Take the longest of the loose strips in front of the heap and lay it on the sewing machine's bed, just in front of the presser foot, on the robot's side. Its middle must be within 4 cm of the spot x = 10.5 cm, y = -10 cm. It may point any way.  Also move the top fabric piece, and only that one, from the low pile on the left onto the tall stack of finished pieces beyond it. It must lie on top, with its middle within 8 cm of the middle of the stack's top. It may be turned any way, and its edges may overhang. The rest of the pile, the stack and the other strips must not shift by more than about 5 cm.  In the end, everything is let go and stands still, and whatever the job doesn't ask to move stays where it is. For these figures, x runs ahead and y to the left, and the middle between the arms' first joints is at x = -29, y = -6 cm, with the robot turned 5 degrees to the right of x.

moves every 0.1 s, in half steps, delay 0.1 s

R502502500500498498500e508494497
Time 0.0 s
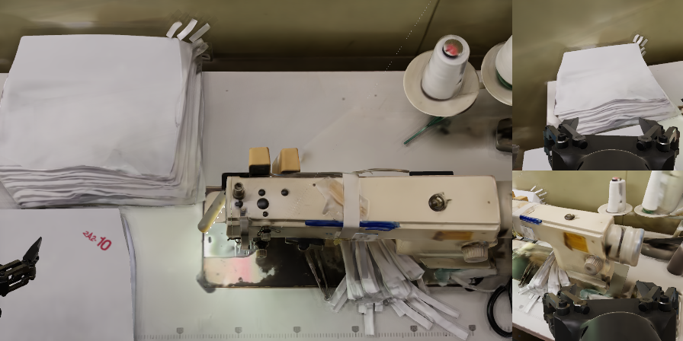C571 R610784295466558574591500541090e575761171 L411783322521560577597500474089e375731179

R506506504497492492500e531478488
R511514507495486486500e562454477
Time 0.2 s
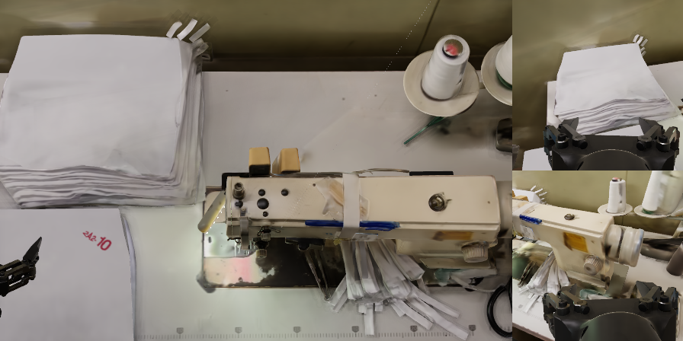C571 R610784295466559574591499542090e577760170 L411783322521560577597500474089e375731179

R511524509494478480500e590428471
R505536510490470477500e612404473
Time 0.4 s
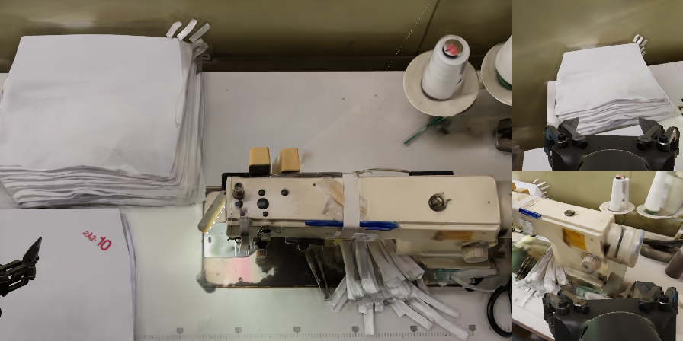C571 R611785297466561572588494547090e584755168 L411783322521560577597500474089e375731179

R495548508488466479500e627382486
R483560507486464481500e633364504
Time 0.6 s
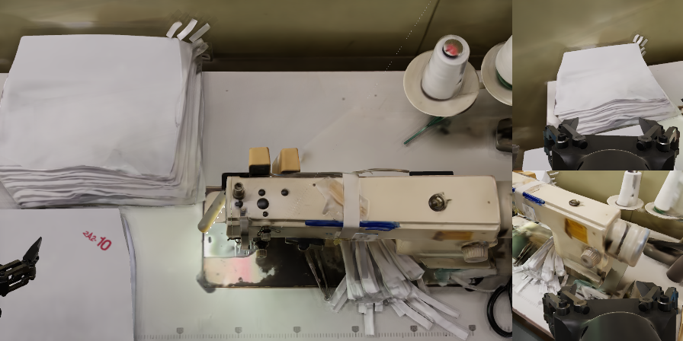C571 R612788299464565567582488556090e595745166 L411783322521560577597500474089e375731179

R472578498483464485500e633354528
R457590487481464491500e625352557
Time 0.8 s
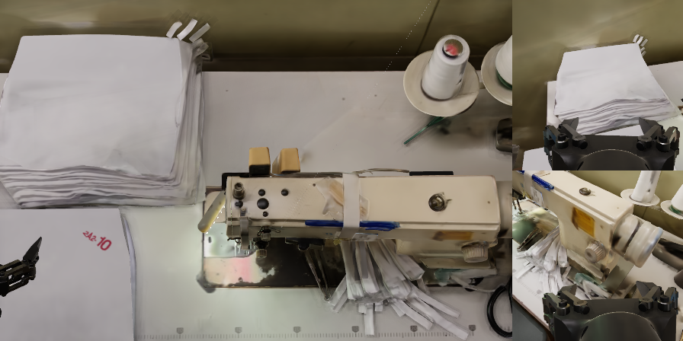C571 R610793300460569561574485565090e607732167 L411783322521560577597500474089e375731179

R450600476480468496500e610362580
R447604464478472498500e592378599
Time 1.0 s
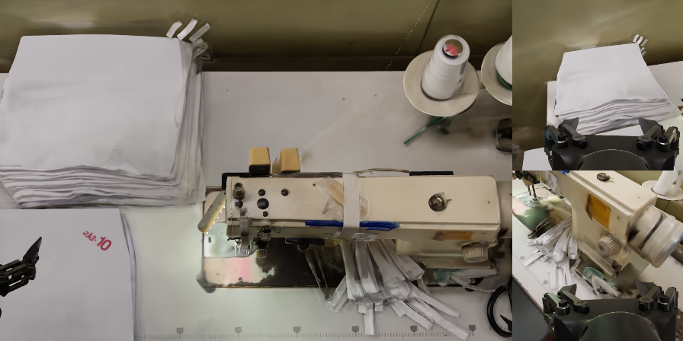C571 R606801300456572553566486574090e619718172 L411783322521560577597500474089e375731179

R448602454478478502500e573398609
R456596447480482504500e554420608
